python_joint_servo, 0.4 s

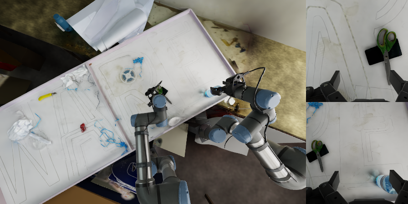R joints -72 -54 -112 -76 82 14, 375 -365 412, 48 1 -88, 1 -100 0, 87. L joints -107 -94 -106 -60 94 -30, 482 39 208, 18 2 -98, 21 -98 2, 87. Camera 376 98 1149, 10 -4 -99, -41 -91 -1
right.servo_j([-1.262, -0.944, -1.958, -1.327, 1.434, 0.247])
right.gripper.move(0.087)
left.servo_j([-1.867, -1.636, -1.853, -1.055, 1.647, -0.520])
left.gripper.move(0.087)

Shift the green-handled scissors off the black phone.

left.servo_j([-1.904, -1.704, -1.807, -1.060, 1.645, -0.569])
